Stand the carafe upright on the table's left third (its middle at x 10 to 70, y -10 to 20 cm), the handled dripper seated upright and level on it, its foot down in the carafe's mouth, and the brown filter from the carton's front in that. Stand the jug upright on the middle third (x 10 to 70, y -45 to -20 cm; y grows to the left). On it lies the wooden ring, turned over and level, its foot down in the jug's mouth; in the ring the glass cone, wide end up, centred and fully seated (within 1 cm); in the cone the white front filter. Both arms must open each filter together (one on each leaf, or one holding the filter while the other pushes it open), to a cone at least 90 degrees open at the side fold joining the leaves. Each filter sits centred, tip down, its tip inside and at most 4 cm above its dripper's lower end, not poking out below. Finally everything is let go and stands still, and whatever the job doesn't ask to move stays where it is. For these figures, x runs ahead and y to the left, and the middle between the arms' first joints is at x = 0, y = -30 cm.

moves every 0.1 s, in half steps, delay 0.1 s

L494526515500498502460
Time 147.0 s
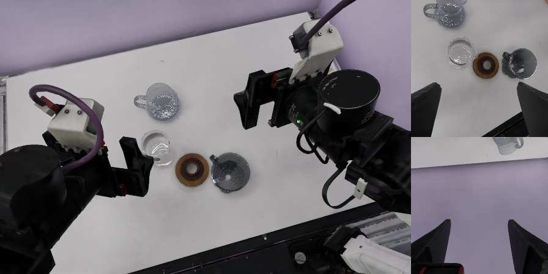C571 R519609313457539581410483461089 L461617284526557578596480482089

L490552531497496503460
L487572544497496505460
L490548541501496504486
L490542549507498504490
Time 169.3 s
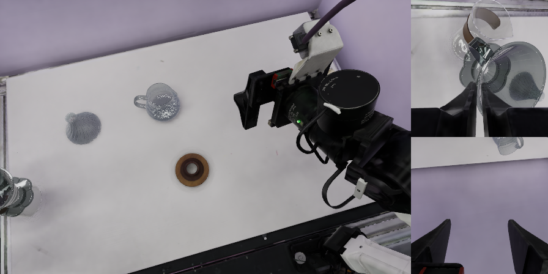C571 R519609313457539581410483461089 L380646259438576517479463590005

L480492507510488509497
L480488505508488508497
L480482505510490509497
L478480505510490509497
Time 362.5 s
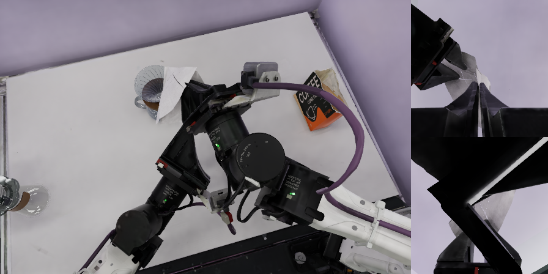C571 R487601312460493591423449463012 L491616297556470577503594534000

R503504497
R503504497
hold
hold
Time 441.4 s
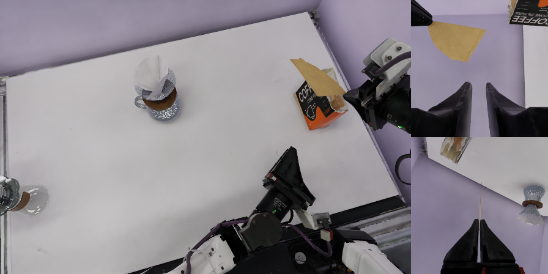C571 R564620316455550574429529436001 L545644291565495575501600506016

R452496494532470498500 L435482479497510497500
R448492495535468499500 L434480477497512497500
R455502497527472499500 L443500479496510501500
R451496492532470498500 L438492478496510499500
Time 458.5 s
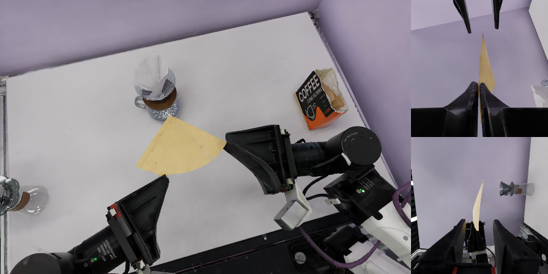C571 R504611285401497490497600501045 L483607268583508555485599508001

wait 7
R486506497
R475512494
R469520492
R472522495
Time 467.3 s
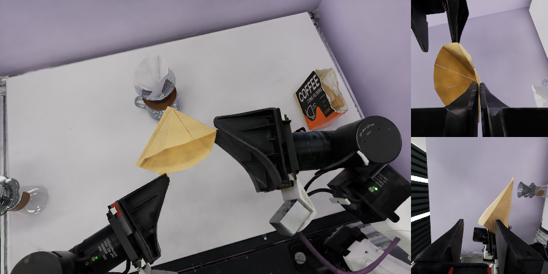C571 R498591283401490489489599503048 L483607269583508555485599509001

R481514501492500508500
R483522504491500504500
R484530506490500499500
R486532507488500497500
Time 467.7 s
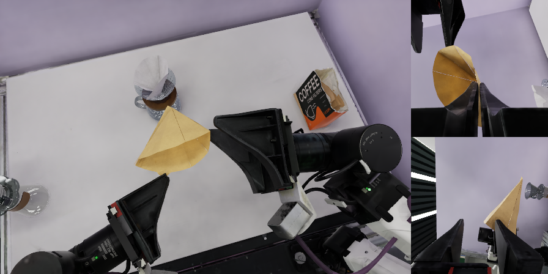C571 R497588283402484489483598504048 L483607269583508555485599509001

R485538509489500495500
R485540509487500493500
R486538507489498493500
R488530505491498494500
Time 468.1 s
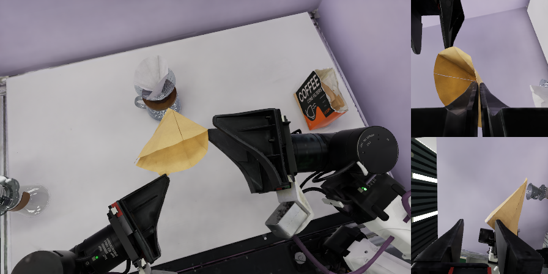C571 R496590283402483490483598502048 L483608269583509555485599508001

R495520503493498496500 L500496500
R500506502 L500496500
L500496500
L500496500
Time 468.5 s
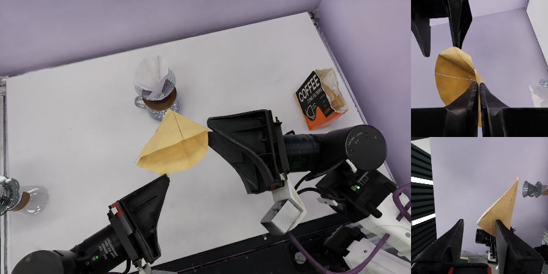C571 R495593284402485489485599498048 L483608269583509555485599507001

L500496500
L500496500
hold
L500496498
L500496498
hold
R511500499497500497500
R523504498493502496500
R538508497477506494500
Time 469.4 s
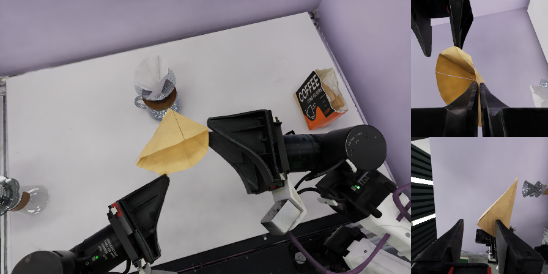C571 R495593284402485489485599498048 L483608269583508555485599508001

R549510496463508493500
R536512495443512496500 L499500510502496499500
R518514501428516498500 L497502518503492497500
R502520509418520500500 L495502528505488497500
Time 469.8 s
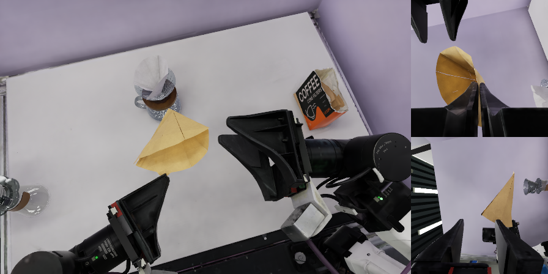C571 R502591282401484496485598485048 L483607269583507555486599509001

R496522516411524500500 L492506533505484497500
R497514520411528502500 L491514537502482499500
R503500521414532505500 L491518537502482499500
R506486518417532508500 L491516535503482497500
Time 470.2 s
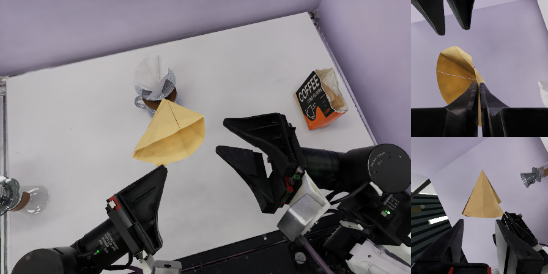C571 R500595283401486510483584449048 L482605273580504560487598512001

R508482517419534508500 L493516535503482497500
R509486515419534508500 L494512533505482497500
R509490515417532508500 L494510533505482497500
R503496519417532512500 L492512533505482497500
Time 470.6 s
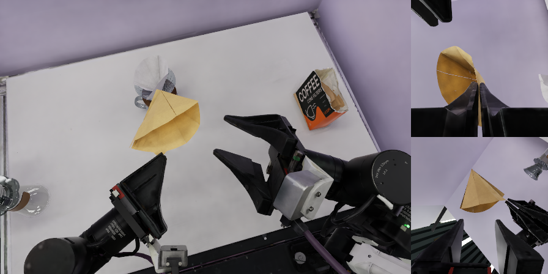C571 R500593283404490526473560424048 L481606278576501565487598513001

R498504522416534514500 L492512533505482497500
R493506521420534521500 L492512531505484497500
R490500522425536526500 L492512531505484497500
R489494526431540536500 L492512531505484497500
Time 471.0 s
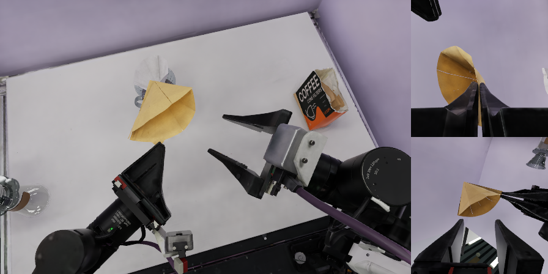C571 R499594285409499542459525412048 L480607283571498571488598514001

R486484530436542541500 L493510529505482495500
R484480531438544548500 L493510529505482495500
R481472532443546552500 L493510529505482497500
R481466534446546556500 L490510531505482497500
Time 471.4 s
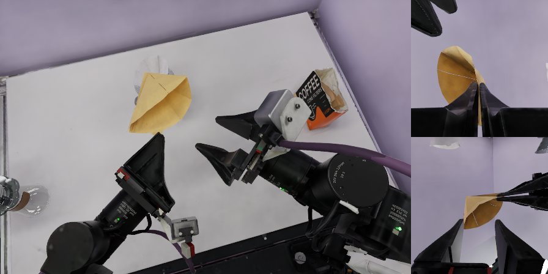C571 R495599288418505557442490419048 L480607288566495575488598516001

R481458534448548559500 L490510531505482497500
R480454536450548559500 L493506519505486497500
R481452534449548561500 L496504509504490499500
R479460532450548559500 L496502501504494499500
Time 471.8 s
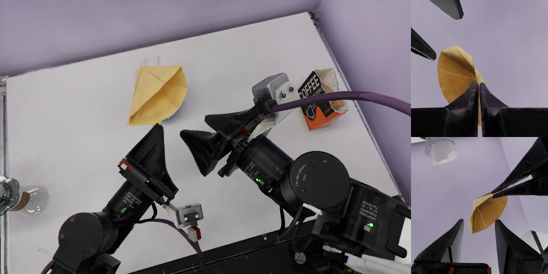C571 R490599293431507572433457440048 L479608292560493580489598517001

R482470530448548557500 L496504499
R485478527450544549500 L498508500
R487486526454542544500 L498512500
R495490519462534536500 L500512500
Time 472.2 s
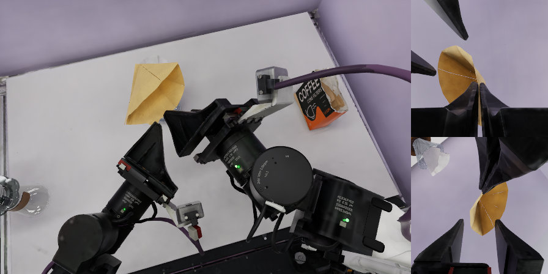C571 R486596297445511583437429468048 L478607292559491580490598519001

R498492514470528528500 L500508500
R504494507481518518500 L500504500
R505490503491512510500
R506488500497506505500
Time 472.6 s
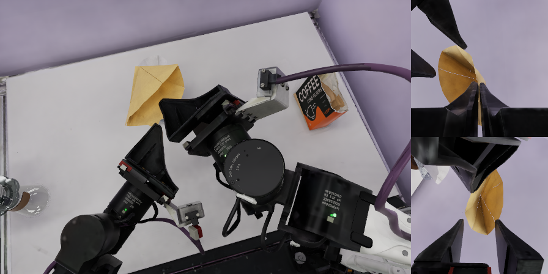C571 R484597299454517587445418487048 L478608292558492581489598518001

R504486499
R502484499
R502484499
R502486499
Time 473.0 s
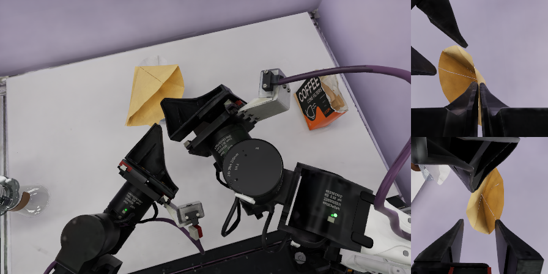C571 R485596299455518587446416489048 L478608292558492581489598518001

R500494498
hold
hold
hold
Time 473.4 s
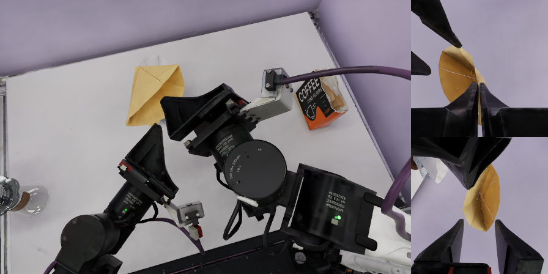C571 R485595299455517588447416489048 L478608292558492581489598518001

hold
R496502507503500497460
R492502515503500495460
R488502522506500493471
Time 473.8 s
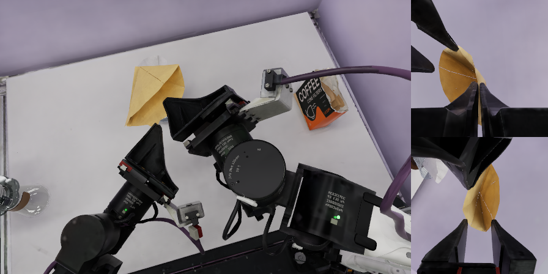C571 R485595299456517588446417489022 L478608292558492581489598518001

R487500528506502493500
R489498526508500494500
R491492527507500496500
R494490523507500498500
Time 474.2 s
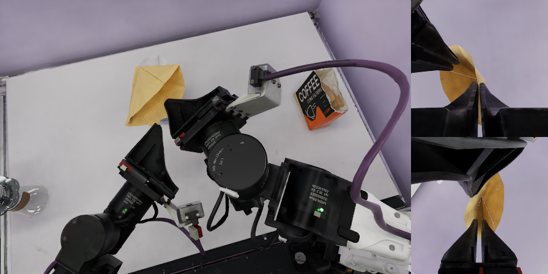C571 R482598301457519588441420488005 L478608292558492581489598518001

R492486523508500500500
R492488523508500500500
R492488523506498500500
R493486519506498501500
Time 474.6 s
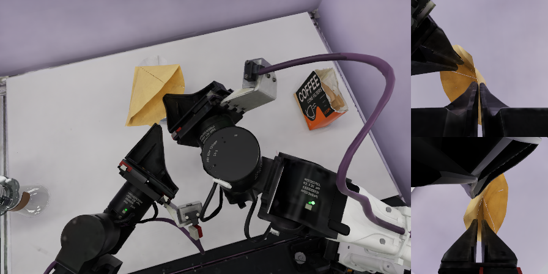C571 R481598304458518589439422487005 L478608292558492581489598518001

R495484511505498503500
R497486505505498505500
R497486505503498505500
R497488505503498505500
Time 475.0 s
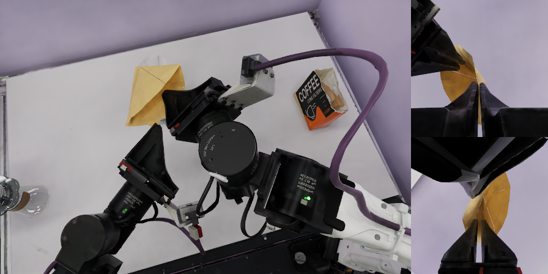C571 R481598305459518589438423487005 L478608292558492581489598518001

R499488506503498505500
R497490503
R499494504
hold
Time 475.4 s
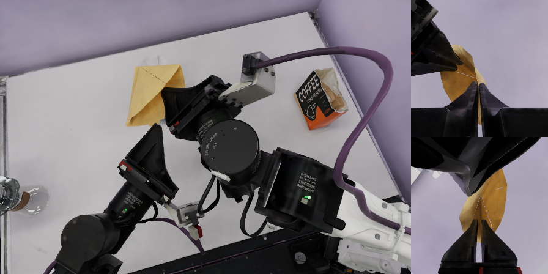C571 R481597306458516589439422486005 L478608292558492581489598518001

hold
hold
R500504498
R502506499
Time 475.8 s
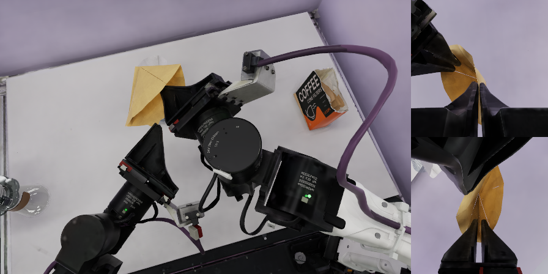C571 R480596306457515589440421485005 L478608292558492581489598518001

R502506499
R502506499
R502506499
R502504499
R502504499
R502504499
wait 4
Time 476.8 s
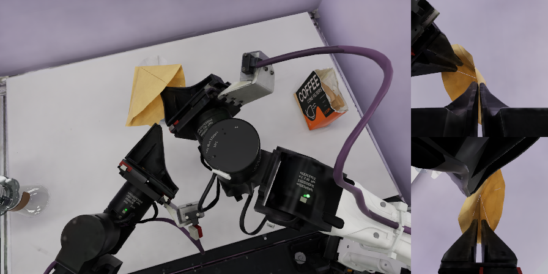C571 R480597306457516589440422485005 L478608292558492581489598518001

hold
R499500504
R498500510500500498500
R495502513503500497500
R492502516503500495500
R489504520503500495500
R484504521503500495500
R483504518
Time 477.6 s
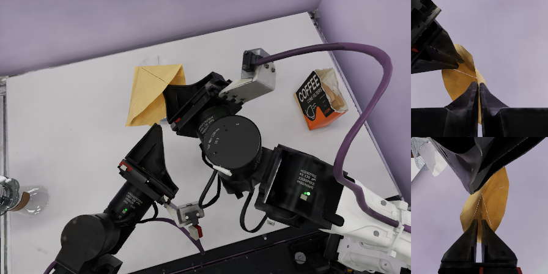C571 R481597307458516589438423485005 L478608292558492581489598518001

R482498514
R485490509
R485486509
R488486507
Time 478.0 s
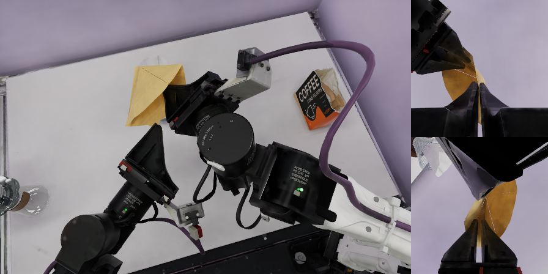C571 R481599308459517590436425485005 L478608292558492581489598518001

R487486509
R488488507
R493490504
R496494501
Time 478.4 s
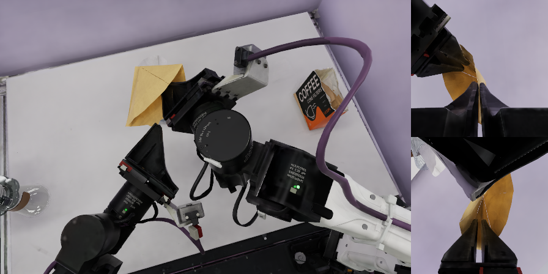C571 R479598309459516590436425484005 L478608292558492581489598518001

R500496500
hold
hold
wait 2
R498496500500500500517
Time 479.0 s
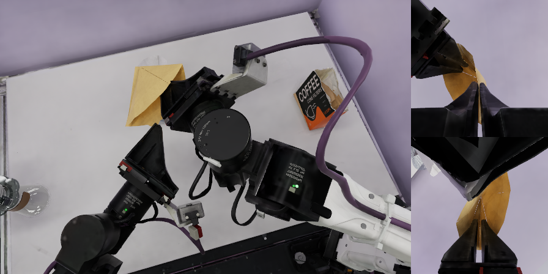C571 R479598309458516590437424484005 L478608292558492581489598518001

R496494499500500500517
R496494499500500500513
R496500499
R499504498
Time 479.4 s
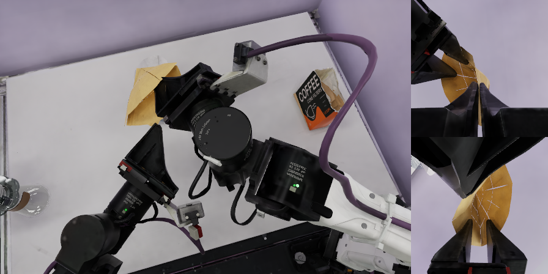C571 R479596310458515590438424483021 L478608292558492581489598518001

R499506498
R500506498
R499506498
R500506498
R500506498
R502506499
R502506499
R502506500
R502504500
R502504500
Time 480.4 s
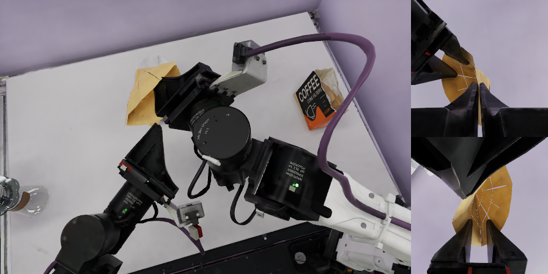C571 R478596310458515590437424483021 L478608292558492581489598518001

hold
hold
hold
hold
R496496499500500500511
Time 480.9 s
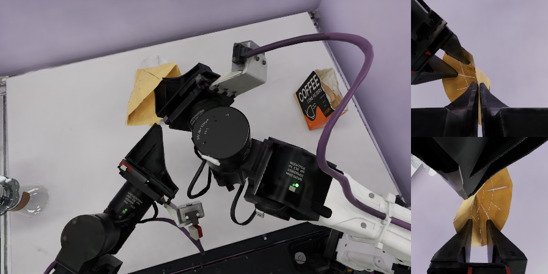C571 R479597310458515590437424484021 L478608292558492581489598518001

R492492498500500500511
R492492498500500500508
R494496499
R498496500
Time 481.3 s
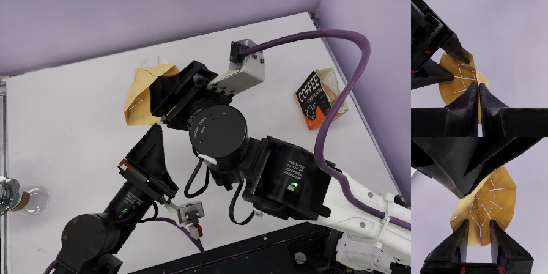C571 R478596310458516589436425484031 L478609292558492581488598518001

R498496500
R498496500
R498496500
R498496500
R498496500
R499496498
R499496498
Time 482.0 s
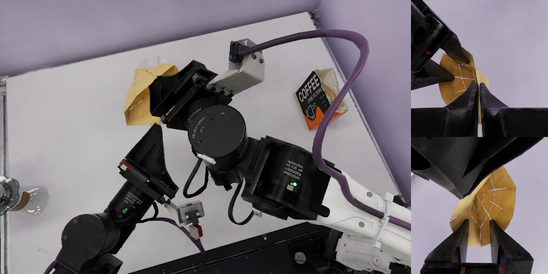C571 R478596310458516590436425484031 L478609292558492581488598518001

R498496500
R498496500
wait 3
R497494497501500502510
R493490496501500502510
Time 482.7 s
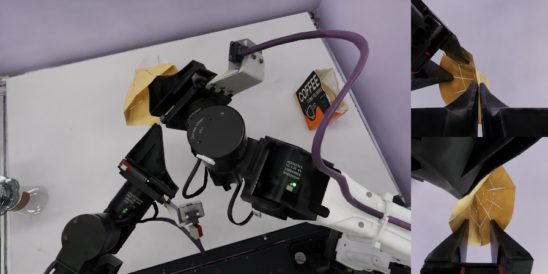C571 R478596309459516590436425484033 L478608292558492581488598518001

R492492498501500502507
R497494503
hold
hold
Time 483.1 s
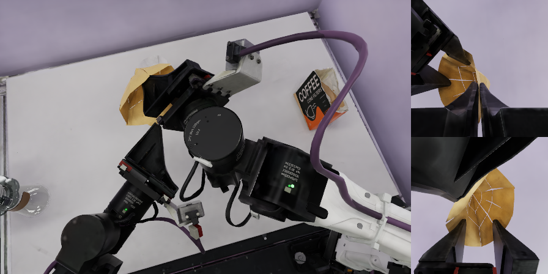C571 R477595309458515589437424483041 L478608292558492581489598518001

hold
hold
R500496502500500500505
R498494501500500500505
R498494501
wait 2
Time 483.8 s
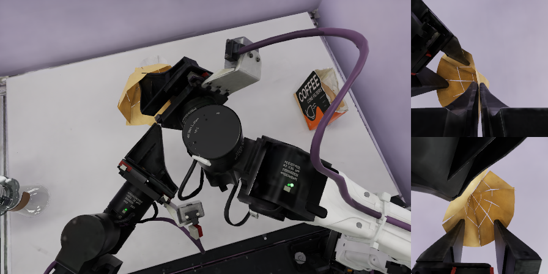C571 R476594309458515590437424483045 L478608292558491581489598518001

hold
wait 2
R502502499500500500462
R502502499500500500462
R502502499500500500474
